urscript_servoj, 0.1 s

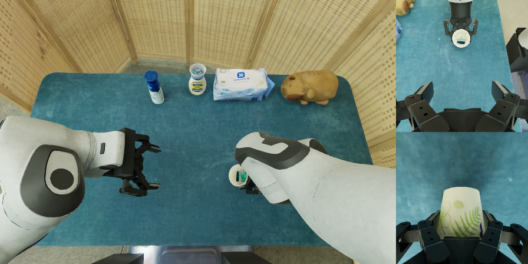R joints -4 5 3 -158 52 153 -7, 353 -227 50, 0 36 -93, -100 -2 0, 59. L joints -5 -30 -11 -159 -56 126 65, 343 39 270, 2 -62 -78, -100 -2 -1, 85. Camera 217 -56 846, 36 -2 -93, -2 -100 2
servoj([-0.0658, 0.0927, 0.0483, -2.7648, 0.9135, 2.6741, -0.1152]) # right
rq_move(77) # right
servoj([-0.0846, -0.5214, -0.1844, -2.7675, -0.9770, 2.1995, 1.1327]) # left
rq_move(0) # left

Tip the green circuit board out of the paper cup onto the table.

servoj([-0.0150, 0.0787, 0.0614, -2.7972, 0.7880, 2.7743, 0.0581]) # right
rq_move(76) # right
servoj([-0.0466, -0.5560, -0.1451, -2.7783, -0.9076, 2.1470, 1.1337]) # left
rq_move(1) # left
